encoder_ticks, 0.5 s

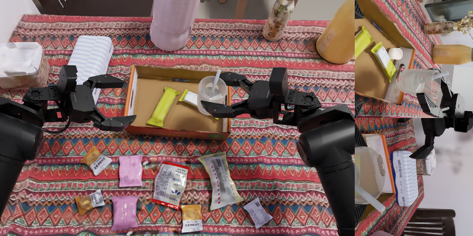R joints -22 -34 15 -99 -23 29 56, 554 -88 171, 35 87 -35, 93 -38 -1, 74. L joints -30 40 -22 -92 25 28 -59, 539 112 149, 30 -85 -43, -94 -35 3, 108. Camera 151 5 877, 42 -1 -91, 0 -100 1
1796,1663,2215,927,1782,2379,2684,74,1708,2499,1798,999,2328,2372,1382,108

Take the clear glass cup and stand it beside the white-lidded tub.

1731,1702,2289,970,1802,2354,2735,33,1669,2468,1754,1061,2307,2292,1307,108
